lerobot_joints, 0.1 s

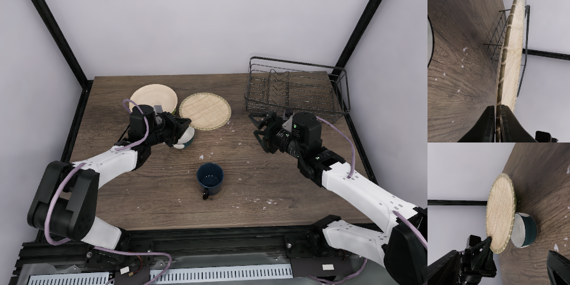R joints 23 62 36 6 -15 76, 318 -122 217, 73 59 -33, -17 -32 -93, 70. L joints -18 86 42 21 30 -81, 375 91 166, 60 -72 -35, 25 -24 94, 4. Camera -152 34 860, 54 -3 -84, -5 -100 1
{"right_j1.pos": 23.2, "right_j2.pos": 62.2, "right_j3.pos": 35.6, "right_j4.pos": 6.2, "right_j5.pos": -15.1, "right_j6.pos": 76.4, "right_grip.pos": 79, "left_j1.pos": -18.1, "left_j2.pos": 86.5, "left_j3.pos": 42.3, "left_j4.pos": 21.0, "left_j5.pos": 29.7, "left_j6.pos": -80.7, "left_grip.pos": 4}

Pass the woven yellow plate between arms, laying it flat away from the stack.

{"right_j1.pos": 24.3, "right_j2.pos": 63.3, "right_j3.pos": 35.6, "right_j4.pos": 11.1, "right_j5.pos": -17.7, "right_j6.pos": 81.6, "right_grip.pos": 79, "left_j1.pos": -21.1, "left_j2.pos": 83.4, "left_j3.pos": 40.7, "left_j4.pos": 25.5, "left_j5.pos": 25.6, "left_j6.pos": -83.0, "left_grip.pos": 0}
